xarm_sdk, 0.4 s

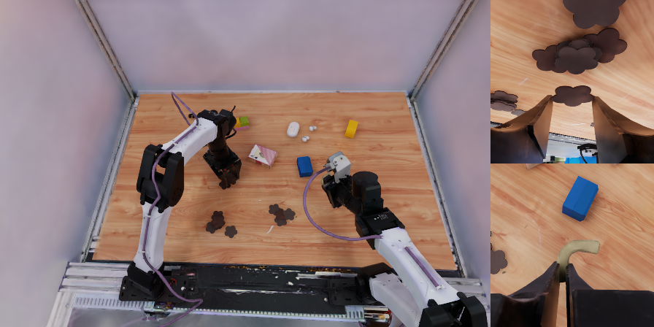R 281 -205 127, 77 43 -48, 53 -84 9, 9. L 354 94 43, -11 -7 -99, 58 -81 -1, 40. Camera -144 -19 973, 51 6 -86, 2 -100 -5
right.set_servo_cartesian([281.1, -204.8, 126.8, 169.4, -60.9, 41.4])
right.set_gripper_position(82)
left.set_servo_cartesian([353.7, 94.3, 43.3, -179.6, 7.5, 35.6])
left.set_gripper_position(370)

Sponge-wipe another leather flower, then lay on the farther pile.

right.set_servo_cartesian([258.9, -204.6, 101.7, 176.9, -55.0, 36.7])
right.set_gripper_position(0)
left.set_servo_cartesian([373.9, 102.9, 23.7, -181.0, 4.7, 35.7])
left.set_gripper_position(250)
